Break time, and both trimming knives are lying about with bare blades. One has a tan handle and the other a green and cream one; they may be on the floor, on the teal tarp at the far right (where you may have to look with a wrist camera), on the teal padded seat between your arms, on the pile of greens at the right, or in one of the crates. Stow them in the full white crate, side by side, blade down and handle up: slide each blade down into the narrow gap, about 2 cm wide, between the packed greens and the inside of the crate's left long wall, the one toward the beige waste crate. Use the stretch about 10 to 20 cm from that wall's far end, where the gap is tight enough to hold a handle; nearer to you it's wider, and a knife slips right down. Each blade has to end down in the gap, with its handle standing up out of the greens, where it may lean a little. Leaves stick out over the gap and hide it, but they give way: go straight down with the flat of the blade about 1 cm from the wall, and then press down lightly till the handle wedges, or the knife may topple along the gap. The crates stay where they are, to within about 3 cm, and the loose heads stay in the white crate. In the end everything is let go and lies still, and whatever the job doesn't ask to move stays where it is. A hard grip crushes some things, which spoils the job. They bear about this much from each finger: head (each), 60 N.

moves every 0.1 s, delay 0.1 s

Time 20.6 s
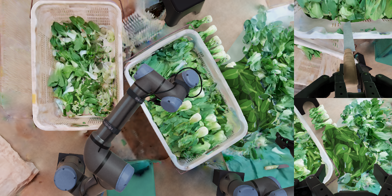C597 R706828200504588548599501489087 L542854245454585475548500412026

L502513501497500507490
L501506501498500503490
L501503501
hold
hold
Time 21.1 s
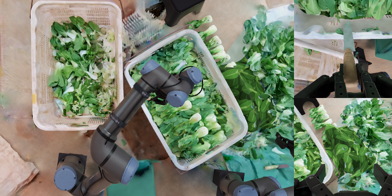C597 R706828200504588548599501489087 L542858245446579470547500412026

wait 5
L500503500499500501490
L500506500498500502490
L500509500497500503490
L500510501496500502490
L501510501497500501490
L500510500
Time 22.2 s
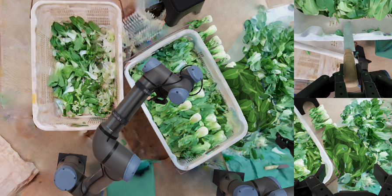C597 R706828200504588548599501489087 L543862246443576467547497412026

L500510500
L499511499
L500509500
L499509499
L499509500
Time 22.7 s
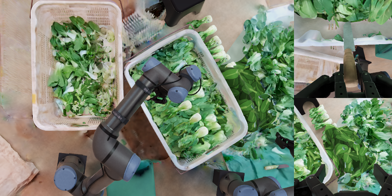C597 R706828200504588548599501489087 L543867246443575467547497412026

L499509499
L499509500
L499509500500499501490
L499509500
L500510500
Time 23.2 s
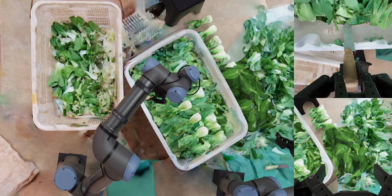C597 R706828200504588548599501489087 L543871246443575467547497412026

L499511500
L499511500
L499511499
L499510500
L499509500
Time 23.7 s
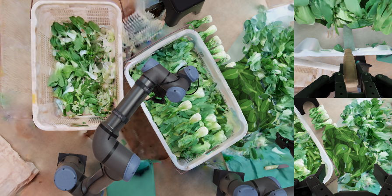C597 R706828200504588548599501489087 L543877246443575466548497412026

L499508500
L499509500
L499510500
L499509500
L499509500500500501490
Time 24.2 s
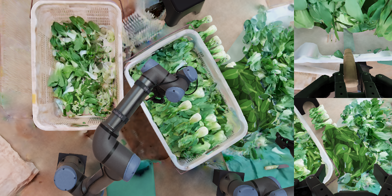C597 R706828200504588548599501489087 L542881246443575466548497412026

L499509500
L499511500
L500511499
L500511499
L500511499
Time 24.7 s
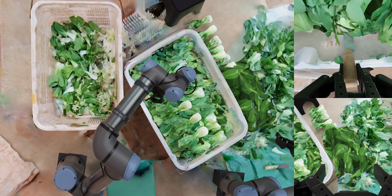C597 R706828200504588548599501489087 L542885246442574466548497412026

L500512499
L500511499
L499510499
L499508499
L499508499
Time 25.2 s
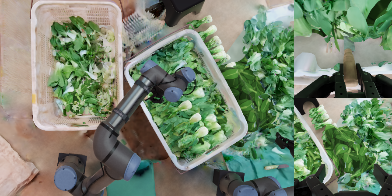C597 R706828200504588548599501489087 L542890245442574466548497412026

L499507499
L499507499
L499507499
L499507499
L499507499
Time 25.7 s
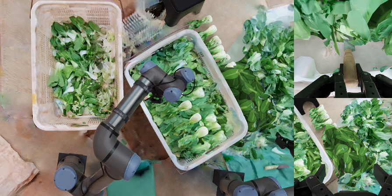C597 R706828200504588548599501489087 L542893245442574466548497412026

L499506499
L499505500
L499505499
L499505500
L499505499
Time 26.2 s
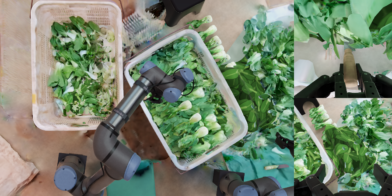C597 R706828200504588548599501489087 L542895245442574466548497412026

L499505500
L499505500500500499490
L499505500
L499505500
L500503500
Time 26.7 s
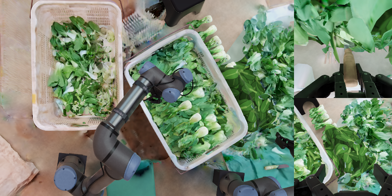C597 R706828200504588548599501489087 L542898245443575466547497412026

L500503500
L499504499
L499504499
L499504500
L500503500
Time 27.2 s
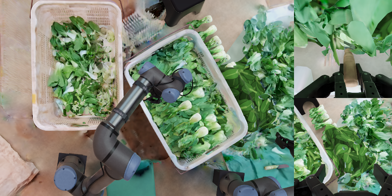C597 R706828200504588548599501489087 L542899245443575467547497412026

L500504500
L500505500
L499505500
L499506499
L500500500
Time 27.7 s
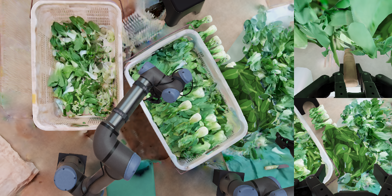C597 R706828200504588548599501489087 L542900245443575467547497412026

hold
hold
hold
hold
L500500500500500500514
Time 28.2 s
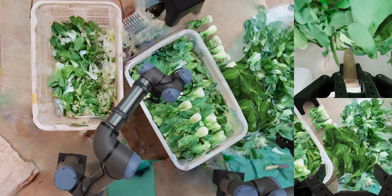C597 R706828200504588548599501489087 L541900245443575467547497412026

L500500500500500500508
L500500500500500500508
hold
L502497501
L504495503
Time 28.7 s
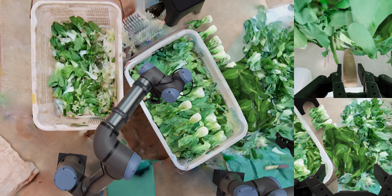C597 R706828200504588548599501489087 L542900245443575466548497412034

L510487506
L513483507
L517470509
L517463509
L517455508
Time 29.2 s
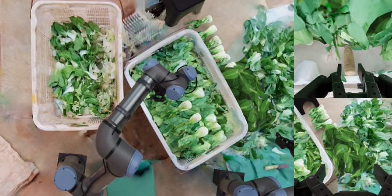C597 R706828200504588548599501489087 L546891248443575466548497412034

L514454506
L509464504500500500514
L506475502500500500514
L503490500500500500513
L502496500
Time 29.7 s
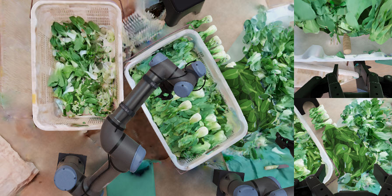C597 R706828200504588548599501489087 L551875251443575466548497412047

hold
hold
R505505500499502500461 L495500503500499500500
R509509501499503500461 L490498507500498500500
R521520501497507501461 L477494517500495500500
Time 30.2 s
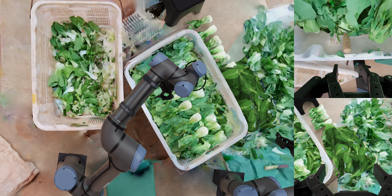C597 R707829200505588548599501488079 L551874251443575466548497412048

R528527501497510501477 L468490523501493500500
R541540497495514502494 L452487531500489500500
R546546493494516502500 L444485534500488499500
R552551487493517503500 L436484535500486499500
R551551484494518503500 L435484532501486500500
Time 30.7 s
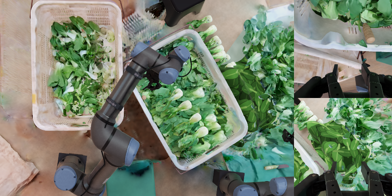C597 R723844199511591540595502469048 L532870263449575458560497420048

R551551478494518504500 L433484529501486500500
R549550474494517504500 L432484527500486500500
R546549468495517504500 L429485522500486500500
R544549465495517504500 L429485519500485500500
R540549460496517505500 L428486515500485500500
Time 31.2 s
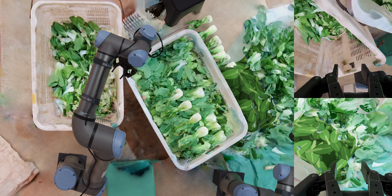C597 R745867188515595528583503444048 L501864275459575448576497436048

R538549458495517505500 L428485513500485500500
R533548453496517505500 L426486508500485500500
R531547451496517505500 L426485504500485500500
R526546447497517506500 L427486500500485500500
R522546446497517506500 L428486497500486500500
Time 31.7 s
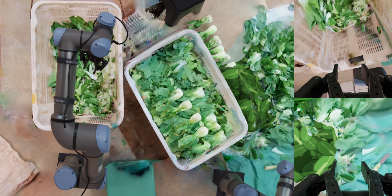C597 R761889168514598517565504424048 L468858279473575440589497455048

R516545443497517506500 L438488494500487500500
R513544442497517506500 L447490494500489500500
R507543439497518507500 L464493494500492500500
R503543439498518507500 L474495495501495500500
R496542439499518507500 L488497497
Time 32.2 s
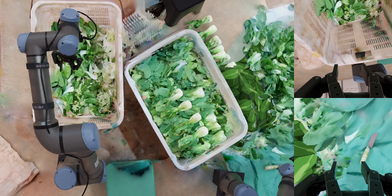C597 R768909142508599510541506409048 L444853277484575436596497472048

R493542441499517506500 L494498499
R490542450499515505500
R490544459499512505500
R492546473500508504500
R494547482500506503500
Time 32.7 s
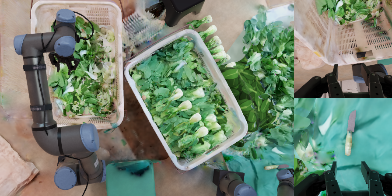C597 R765928119501600507518507402048 L442853276484576436596497473048

R496542492
R497537496
R498526499
R498519499
R499508500
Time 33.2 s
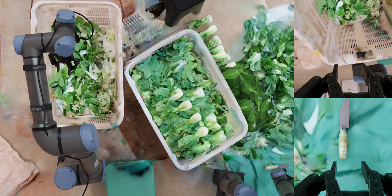C597 R764944116499600507514507401048 L442853276484576436596497473048

R499504500
hold
hold
R501505502500500499500
R502510504
R503522508499501497500
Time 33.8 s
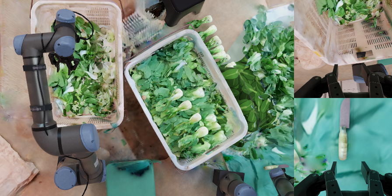C597 R764947116500600507514507401048 L442853276484576436596497473048

R504529511499502496500
R503534511499502495500
R503532510499502496500
R502529506
R501526503
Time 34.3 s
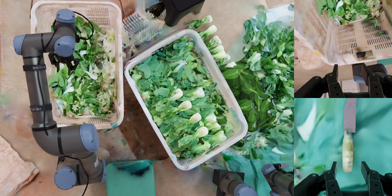C597 R766959121506600506512505401048 L442853276484576436596497473047

R501520500
R500516500
R501509500
R500506500
R501502501
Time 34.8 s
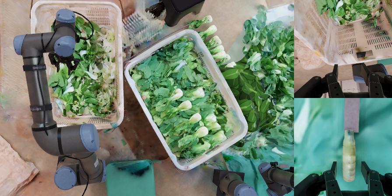C597 R766967121506600506512505401048 L442853276484576437596497473047

hold
hold
hold
hold
R500501500500500500460
R500500500500500500460
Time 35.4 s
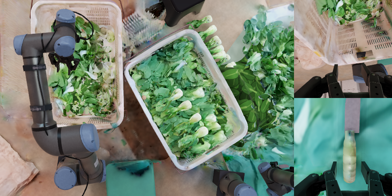C597 R766967121507600506512505401048 L442853276484576437596497473047

R500500500500500500460
R500499500500500500469
R500500500500500500475
R500499500500500500475
R500500500501500500475
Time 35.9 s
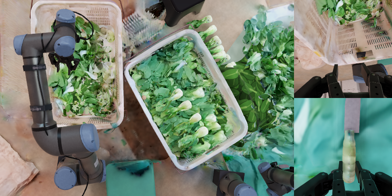C597 R766968121506600506512505401025 L442853276484576437596497473047

hold
hold
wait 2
R500496499
R501492500
R503477501
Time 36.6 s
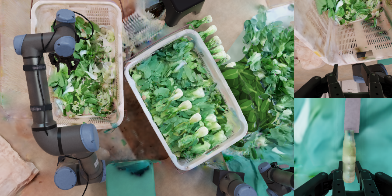C597 R766967121506600506512505401025 L442853276484576437596497473047

R504466502
R505449505
R504442508501499500490
R500442522504497502490
R495448533507495504490
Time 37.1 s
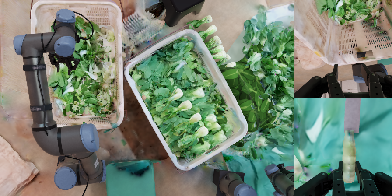C597 R767948123506600507512506401025 L442853276484576437596497473047

R487459550511493506490
R483465560513493507490
R479469567514492509490
R478467567514492510490
R476464565513492510490
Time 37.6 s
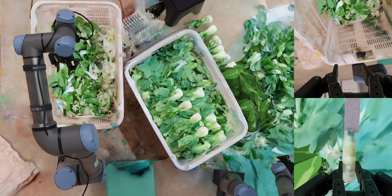C597 R761932144495598522520522405025 L442853276484576437596497473047

R475462565512492510490
R475459562511492510490
R475457561511492511490
R474454558510493511490
R474452556509493512490
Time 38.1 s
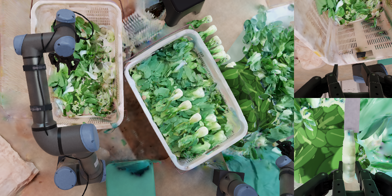C597 R748913175473588538526545415025 L442853276484576437596497473047

R473449553508493511490
R473447552508493512490
R472445550507493511490
R473445549506493512490
R472444546505493512490
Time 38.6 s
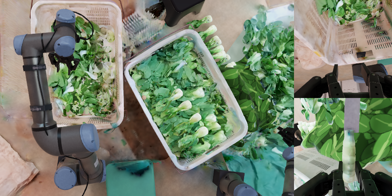C597 R736890198453577544525559423025 L442853276484576437596497473047

R471443545504493512490
R470442542503493512490
R470442542502493512490
R469441540501493513490
R468441539500493513490
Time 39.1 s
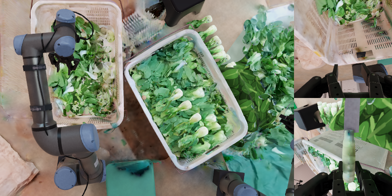C597 R722864218435564541521567429025 L442853276484576437596497473047

R466441537499493513490
R466442537498493513490
R462443537495492513490
R460445537493491514490
R455452535489490514490
